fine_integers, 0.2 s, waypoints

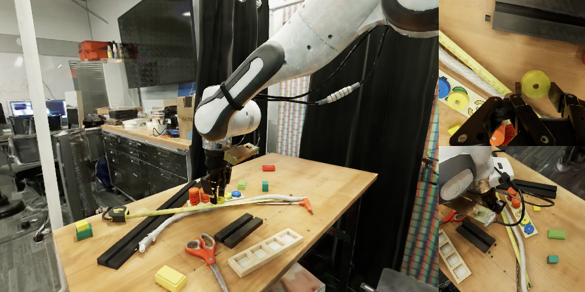R 614 48 77, 2 1 -100, -21 98 0, 35. Camera 130 478 406, 71 -66 -24, -69 -73 -4
61425,4782,7681,-3300,31039,73,3538

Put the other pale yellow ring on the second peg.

63481,1962,8069,-7352,30598,-44,1567
